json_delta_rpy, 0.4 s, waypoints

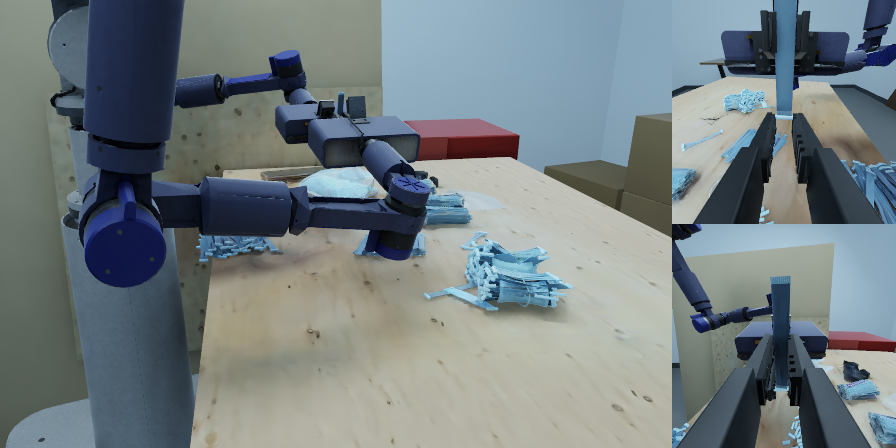R 369 -26 211, 8 98 17, 100 -8 -1, 9. L 370 4 164, -7 -98 -18, -100 7 0, 12. Camera -4 -915 365, 36 87 -33, 93 -38 0

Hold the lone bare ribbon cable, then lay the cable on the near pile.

{"right": {"position": {"x": 0.2, "y": -0.4, "z": -0.4}, "rotation": {"roll": -0.4, "pitch": 0.1, "yaw": -0.1}, "grip": 0.04}, "left": {"position": {"x": 0.1, "y": -0.8, "z": 4.8}, "rotation": {"roll": 0.1, "pitch": -0.1, "yaw": -0.1}, "grip": 0.09}}
